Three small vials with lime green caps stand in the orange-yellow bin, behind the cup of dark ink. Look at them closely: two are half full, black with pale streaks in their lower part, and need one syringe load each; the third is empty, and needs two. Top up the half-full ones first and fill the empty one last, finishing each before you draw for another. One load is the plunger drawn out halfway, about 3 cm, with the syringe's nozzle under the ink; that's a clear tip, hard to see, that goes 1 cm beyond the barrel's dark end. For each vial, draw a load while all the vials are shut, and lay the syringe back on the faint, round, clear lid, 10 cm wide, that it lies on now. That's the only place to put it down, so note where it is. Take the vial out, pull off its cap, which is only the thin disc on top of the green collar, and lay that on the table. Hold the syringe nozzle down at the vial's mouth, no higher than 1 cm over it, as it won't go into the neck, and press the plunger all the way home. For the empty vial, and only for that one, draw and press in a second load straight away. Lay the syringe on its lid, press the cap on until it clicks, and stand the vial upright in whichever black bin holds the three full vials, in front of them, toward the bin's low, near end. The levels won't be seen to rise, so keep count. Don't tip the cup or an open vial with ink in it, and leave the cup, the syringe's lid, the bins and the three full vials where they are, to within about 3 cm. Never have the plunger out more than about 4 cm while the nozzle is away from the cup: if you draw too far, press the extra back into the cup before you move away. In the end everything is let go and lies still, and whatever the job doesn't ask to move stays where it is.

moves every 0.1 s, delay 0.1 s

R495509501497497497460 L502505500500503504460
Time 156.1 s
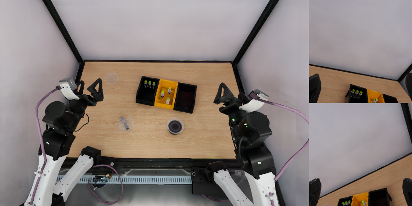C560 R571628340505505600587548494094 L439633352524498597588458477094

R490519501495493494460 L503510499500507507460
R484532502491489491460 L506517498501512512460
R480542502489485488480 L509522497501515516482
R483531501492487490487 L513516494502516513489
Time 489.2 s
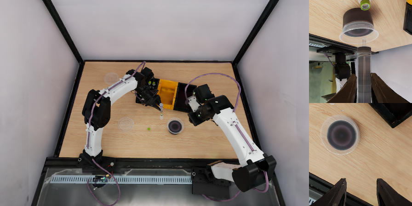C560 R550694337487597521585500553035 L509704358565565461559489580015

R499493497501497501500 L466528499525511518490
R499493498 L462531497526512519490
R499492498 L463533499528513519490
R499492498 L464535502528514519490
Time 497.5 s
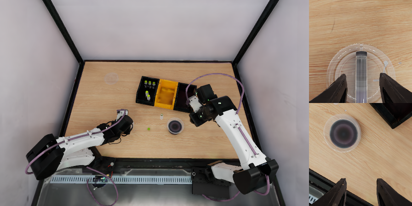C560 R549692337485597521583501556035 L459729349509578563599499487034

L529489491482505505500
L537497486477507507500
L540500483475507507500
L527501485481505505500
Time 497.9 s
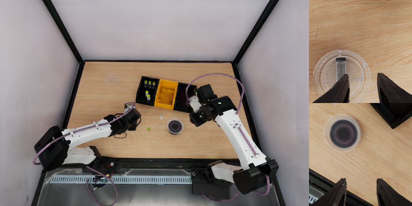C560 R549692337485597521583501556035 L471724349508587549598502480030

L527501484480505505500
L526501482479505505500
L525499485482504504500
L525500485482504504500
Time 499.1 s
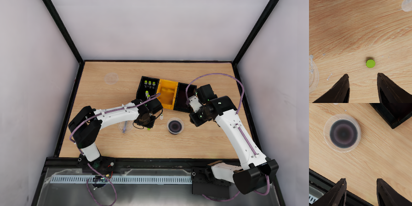C560 R549692337485597521583501556035 L490726345505599515595499470030

L508503492494502502500
L507502493494501502500
L504500494495501502500
L502499494496501502500
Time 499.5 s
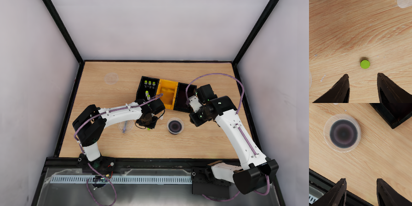C560 R549692337485597521583501556035 L492728344505599511595499469030

L500498494497501502500
L500498494497501502500
L500498494
L500498495
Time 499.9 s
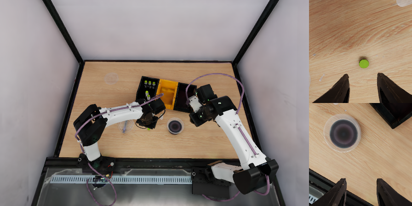C560 R549692337485597521583501556035 L493728344504599510595499468030

L499500496
L499500498
hold
hold
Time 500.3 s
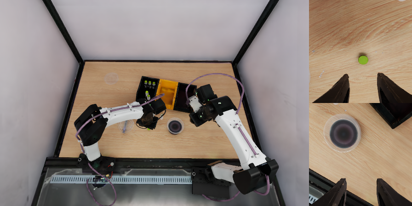C560 R549692337485597521583501556035 L492728342503600508595500468030

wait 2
L501507501
L501514501
L501521501
L499524500
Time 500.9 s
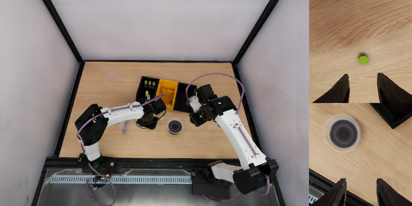C560 R549692337485597521583501556035 L493729342502600507595500468030

L498523499
L499520500
L500517500
L500516500
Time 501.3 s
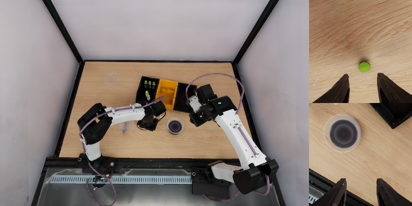C560 R549692337485597521583501556035 L493734343502600507595500468030

L499516500
L499516499
L498516499
L498514499
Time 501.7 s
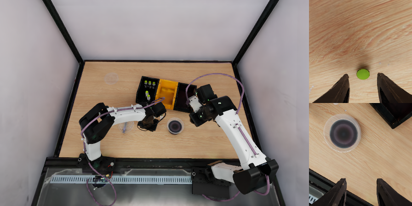C560 R549692337485597521583501556035 L493737343502600507595500468030

L498511499
L498508499
L497507498
L496507498
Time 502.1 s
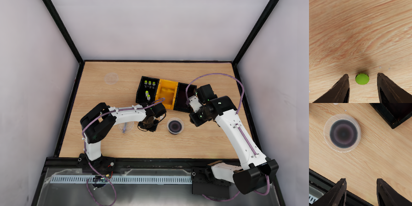C560 R549692337485597521583501556035 L493739343503600507595500468030

L496505498
L499502499
hold
hold
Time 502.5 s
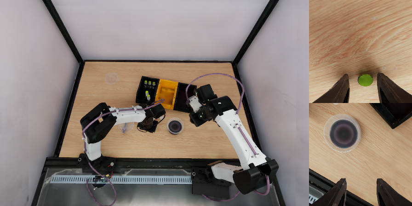C560 R549692337485597521583501556035 L492740342502600507595500468030

hold
hold
hold
L499499500501500500470
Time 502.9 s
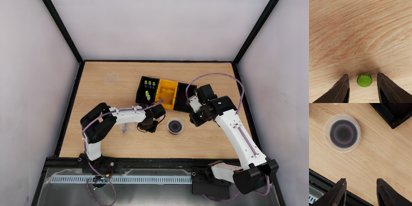C560 R549692337485597521583501556035 L492740342503600507595500468030

L499500500500500500470
L499499500500500500485
L500499501501499500486
L499499500501499500486
L499499500500500500486
L499487500
L499474500
L500457501
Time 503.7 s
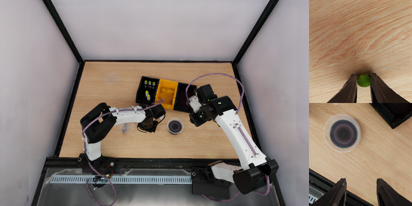C560 R549692337485597521583501556035 L492740342502600507595500467015

L503440503
L511432510502500497490
L512434512
L517453518
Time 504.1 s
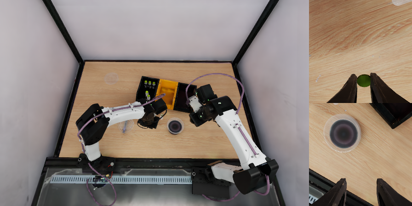C560 R549692337485597521583501556035 L496723345506599510595498467015

L520471522498500503490
L513491517497500505490
L512504519496500506490
L509504519497499505490
